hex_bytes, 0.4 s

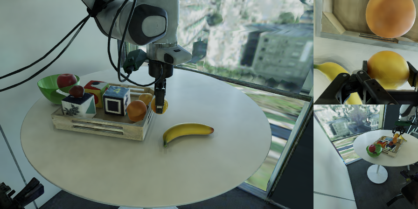R 20 331 570, 0 100 3, 3 -3 100, 58. Camera 398, 2 50 87, 100 -3 0

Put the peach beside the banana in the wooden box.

B657BA6556F98BC2BDCAB
